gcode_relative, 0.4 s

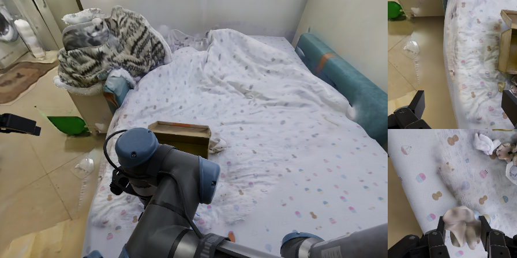R 275 39 419, 0 0 -100, 95 -32 0, 41. L 371 353 664, 50 2 -87, -1 -100 -3, 88. Camera 67 -63 987, 69 -1 -72, -1 -100 0

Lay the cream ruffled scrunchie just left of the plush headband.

T1 G91 G1 X-5.1 Y2.7 Z0.0 A0.0 B0.0 C0.1 S0.9
